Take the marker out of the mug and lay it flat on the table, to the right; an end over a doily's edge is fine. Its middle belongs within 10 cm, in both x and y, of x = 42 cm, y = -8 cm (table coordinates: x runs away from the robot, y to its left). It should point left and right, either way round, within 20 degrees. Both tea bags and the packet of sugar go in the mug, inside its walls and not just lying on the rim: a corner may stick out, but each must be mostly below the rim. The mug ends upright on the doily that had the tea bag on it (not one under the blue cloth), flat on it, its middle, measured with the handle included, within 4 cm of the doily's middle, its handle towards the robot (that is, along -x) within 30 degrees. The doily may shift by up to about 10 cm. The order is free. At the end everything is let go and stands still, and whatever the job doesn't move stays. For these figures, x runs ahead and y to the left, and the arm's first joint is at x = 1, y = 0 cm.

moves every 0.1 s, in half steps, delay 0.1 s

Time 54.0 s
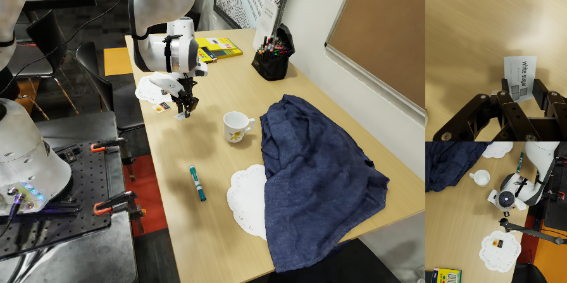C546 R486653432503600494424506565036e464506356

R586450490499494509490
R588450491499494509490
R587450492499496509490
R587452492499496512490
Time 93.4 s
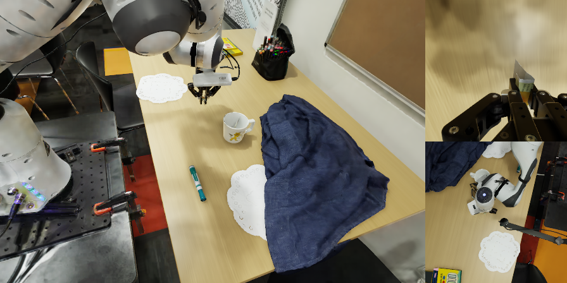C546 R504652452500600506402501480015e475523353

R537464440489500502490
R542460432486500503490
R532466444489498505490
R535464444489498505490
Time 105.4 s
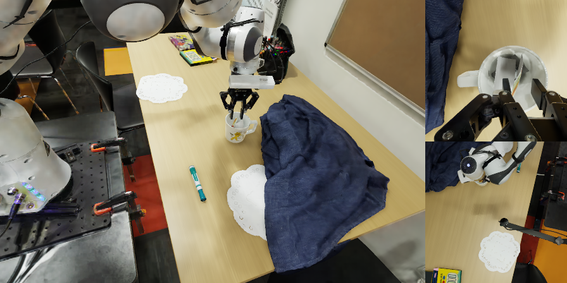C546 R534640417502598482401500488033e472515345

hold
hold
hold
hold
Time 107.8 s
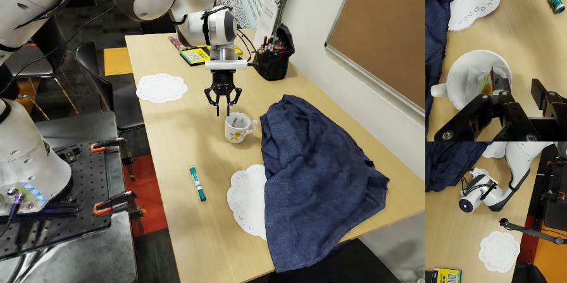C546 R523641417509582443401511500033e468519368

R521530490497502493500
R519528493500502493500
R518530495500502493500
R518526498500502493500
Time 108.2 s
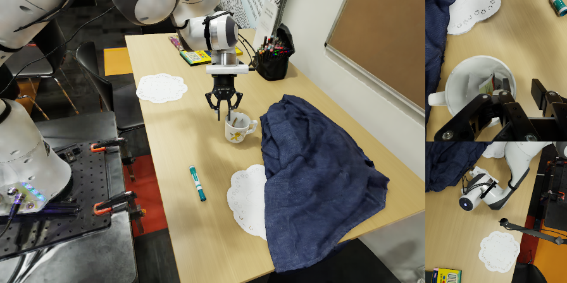C546 R523642415509581442401511500033e469520368

R517524499500502493500
R518520502500502493500
R518518505501500491500
R518518505501500491500
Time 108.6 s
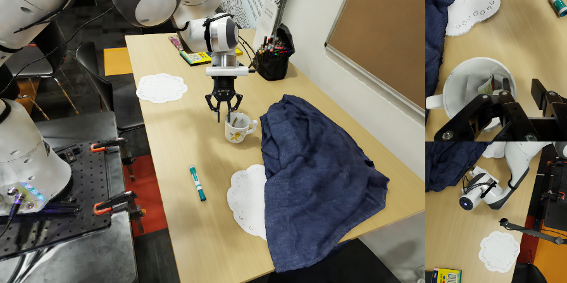C546 R523643414508581442401511501033e469520368

R518518505501500491500
R514516504
R509512504
R507506504
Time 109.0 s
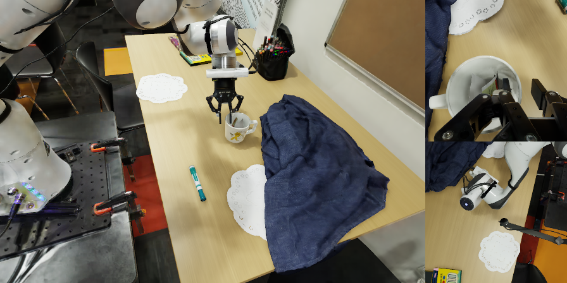C546 R525645414511581442401514501033e470521368

R504500505
R502498504
R499496502
hold
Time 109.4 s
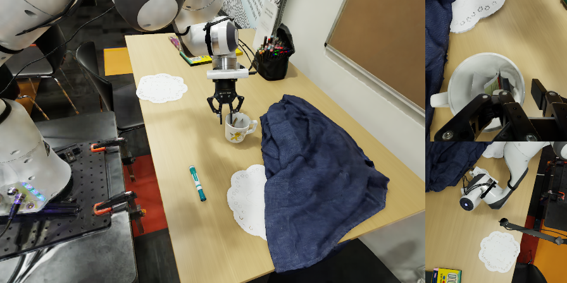C546 R525646415511581443401515501033e470522368

R499498497
R498498496
R499498497
R499498497
R498496499
R498496499
R498496499499500502466
R498496499499500502466
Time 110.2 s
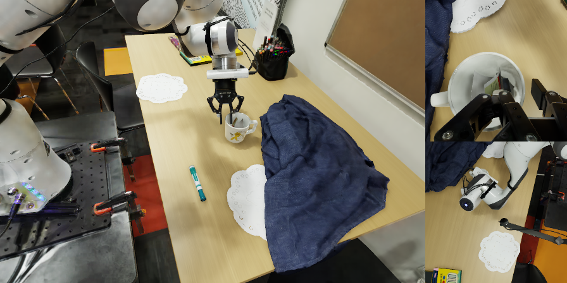C546 R525646415512581442401515501031e470522369

R498496499499500502469
R498496499499500502478
R498496499499500502488
R498498499499500502492
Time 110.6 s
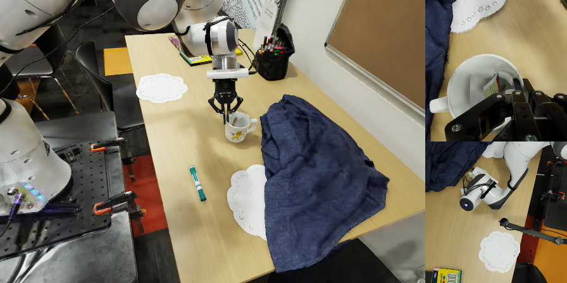C546 R526646415512581442401515501008e470522369

R498498499499500502492
R498498499499500502492
hold
hold
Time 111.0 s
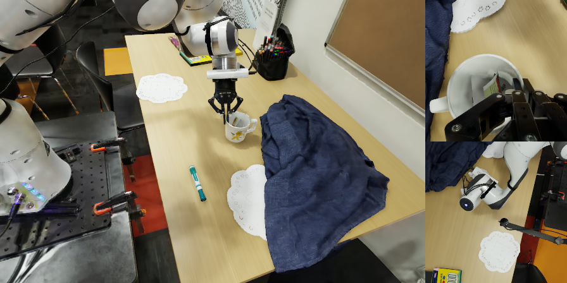C546 R526646415512581442401515501008e470522369

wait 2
R500472500
R500448500
R502448501
R500456500
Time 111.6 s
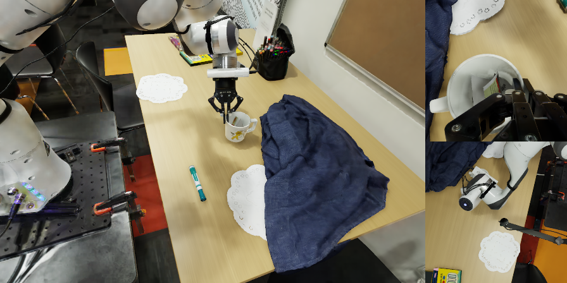C546 R525644415510581442401513501008e470522369

R498470499
R497482498
R496488495
R496490495
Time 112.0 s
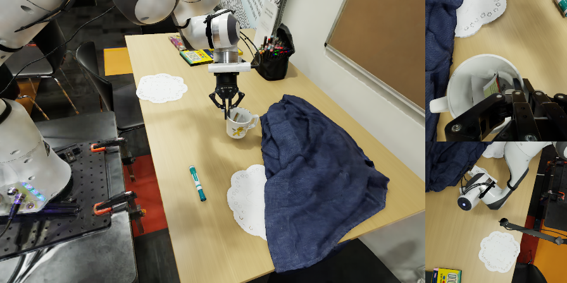C546 R526641415511581442401514501008e469520368

R496490495
R496490495
R496492495
R496496495
R498498496
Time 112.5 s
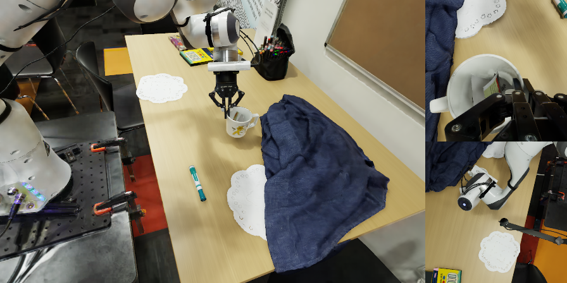C546 R525639415511581442401514501008e468519368

hold
hold
R501504503
R502502504
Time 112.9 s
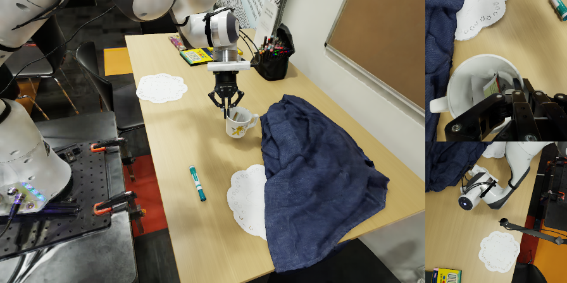C546 R525639414511580442401514501008e468518367

R502502504
R502502504
R502502504
R502502504
R502502504
R496502502503484499492
R491502503503468499492
R487502501501452498492
R483496496499444497492
R481494497498440499492
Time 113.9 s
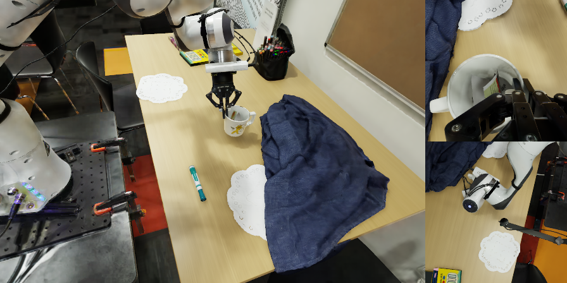C546 R523641416520582446402513485008e467515366

R478490497498440499492
R478488500498438499492
R479488503499438497492
R481486507499438497492
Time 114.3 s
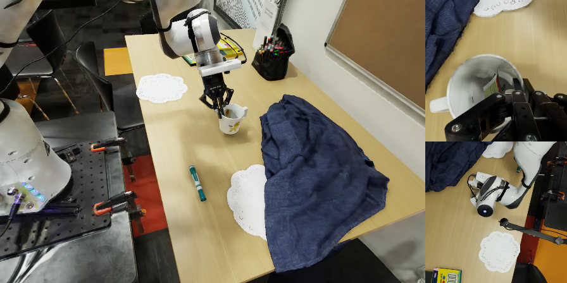C546 R520641417534582453410513458008e465510363

R482486510499438497492
R480486516499438497492
R477486521499438497492
R474484528499438497492
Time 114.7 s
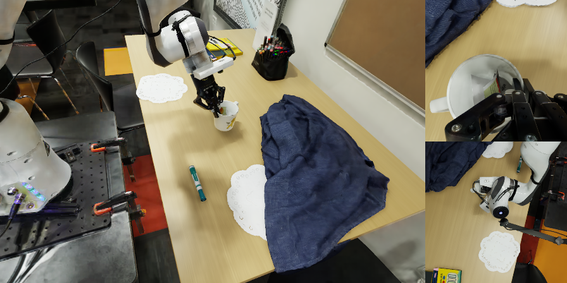C546 R517641419545581463424514436008e462505361

R471484533501438498492
R472484539501438498492
R472482542501438498492
R473482544501440498492
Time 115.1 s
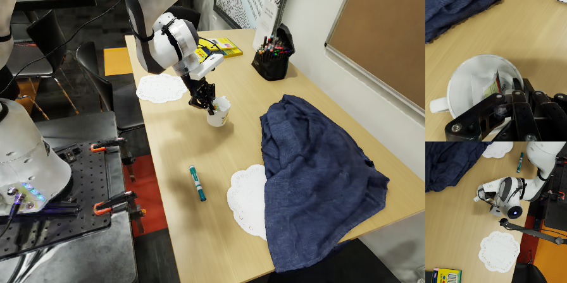C546 R513641424553582478446513417008e460501360

R474482547501440498492
R473482552501440498492
R474484554501438498492
R472484556502438497492
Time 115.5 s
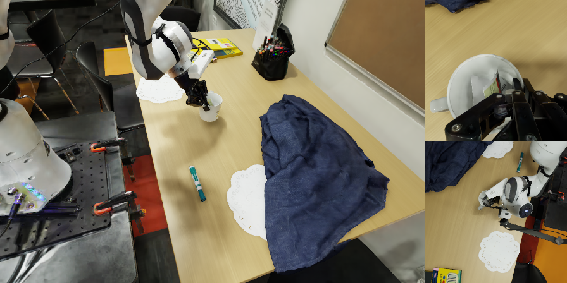C546 R508641430557582494471513405008e458499359

R474484557502440497492
R471484562502440497492
R468484567501440498492
R463484574503440499492
